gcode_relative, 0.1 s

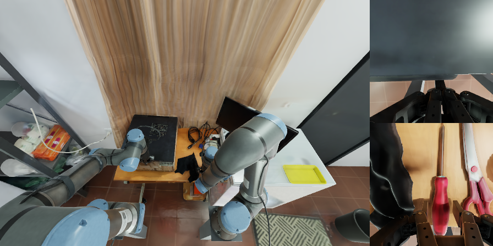R 312 -238 25, -1 0 -100, 11 -99 0, 41. L 306 168 184, 0 0 -100, -3 -100 0, 1. Camera -108 -61 1075, 65 -2 -76, 1 -100 3

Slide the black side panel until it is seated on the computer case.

T1 G91 G1 X0.0 Y0.0 Z0.0 A0.0 B0.0 C0.0 S40.1
T2 G91 G1 X0.4 Y-0.3 Z-0.3 A0.0 B0.0 C0.0 S0.5
